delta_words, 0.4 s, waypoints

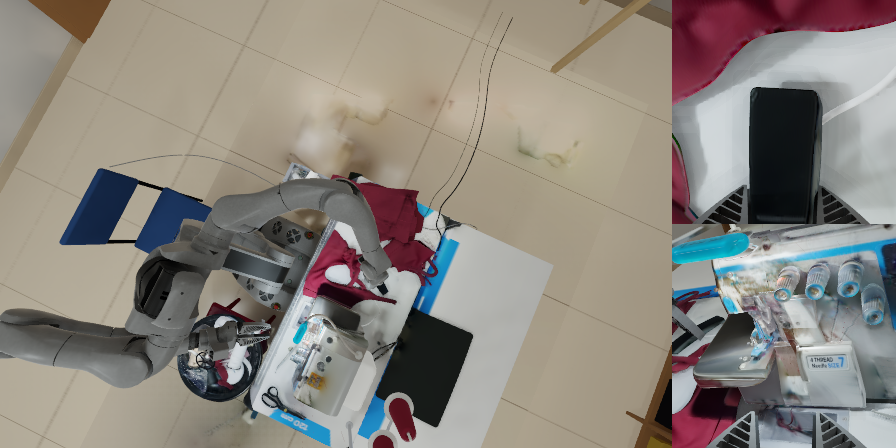R -284 1023 -364, 86 50 -5, -19 24 -95, 33. L 189 1187 -185, 19 95 -25, 81 -1 59, 40. Camera 1206, 0 100 7, 100 0 0

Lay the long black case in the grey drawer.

R open 1 L right 1 up 16 tipnear 1 ccw 1 close 7
